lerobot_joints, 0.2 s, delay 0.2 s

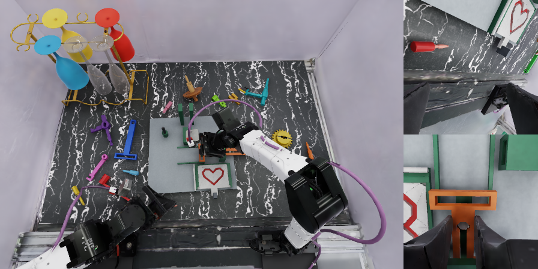R joints 30 109 71 -30 -33 -55, 315 -42 48, -1 61 -79, 100 4 1, 26. L joints -61 37 22 -34 -11 -96, 109 108 94, 49 -46 -74, 45 -60 66, 91. Camera 73 -3 839, 37 -2 -93, -2 -100 1
{"right_j1.pos": 30.2, "right_j2.pos": 109.4, "right_j3.pos": 71.3, "right_j4.pos": -30.3, "right_j5.pos": -32.9, "right_j6.pos": -54.9, "right_grip.pos": 29, "left_j1.pos": -61.1, "left_j2.pos": 37.0, "left_j3.pos": 21.5, "left_j4.pos": -33.9, "left_j5.pos": -11.3, "left_j6.pos": -95.7, "left_grip.pos": 100}

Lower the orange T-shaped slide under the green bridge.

{"right_j1.pos": 31.0, "right_j2.pos": 110.4, "right_j3.pos": 72.2, "right_j4.pos": -30.6, "right_j5.pos": -31.9, "right_j6.pos": -54.3, "right_grip.pos": 0, "left_j1.pos": -61.1, "left_j2.pos": 37.0, "left_j3.pos": 21.5, "left_j4.pos": -33.9, "left_j5.pos": -11.3, "left_j6.pos": -95.7, "left_grip.pos": 100}
